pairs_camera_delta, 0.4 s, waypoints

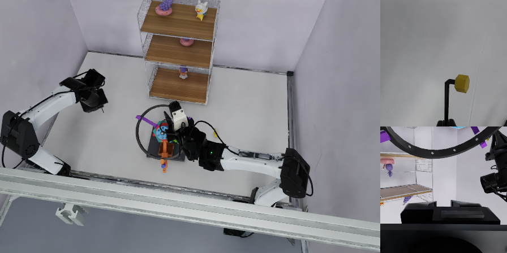R -73 -46 1048, -47 -71 52, -88 39 -26, 22. L -384 -92 1281, 1 14 99, 92 -40 5, 2. Camera 1202, 1 -54 -84

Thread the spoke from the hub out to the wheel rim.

R: position x=+0 y=+0 z=-1 grip=-1 | L: position x=+50 y=-30 z=-28 rotation rx=+8.1 ry=+5.6 rz=+11.2 grip=-2
